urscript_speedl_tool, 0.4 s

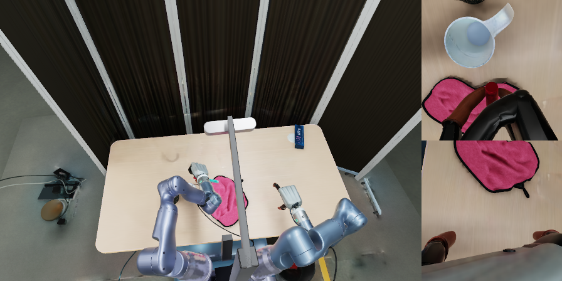R 299 1215 496, -45 86 25, -16 -35 92, 95, tips -9 76 138, -12 158 142, -21 86 87, -36 86 75, -51 88 65. L -107 1236 613, 1 100 -1, 0 1 100, 12, tips 22 95 109, 45 111 134, 39 78 83, 51 81 67, 66 79 55. Camera 1397, -2 82 57, 100 3 0

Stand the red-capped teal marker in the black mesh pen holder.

speedl(in_tool([0.000, 0.000, 0.000, 0.00, 0.00, 0.00]), a=5) # right
rq_move(0) # right
set_thumb([0.000, 0.000, 0.000]) # right
set_index([0.000, 0.000, 0.000]) # right
set_middle([0.000, 0.000, 0.000]) # right
set_ring([0.000, 0.000, 0.000]) # right
set_little([0.000, 0.000, 0.000]) # right
speedl(in_tool([0.152, -0.005, -0.097, -0.08, 0.66, 0.18]), a=5) # left
rq_move(255) # left
set_thumb([0.000, 0.000, 0.000]) # left
set_index([0.000, 0.000, 0.000]) # left
set_middle([0.000, 0.000, 0.000]) # left
set_ring([0.000, 0.000, 0.000]) # left
set_little([0.000, 0.000, 0.000]) # left
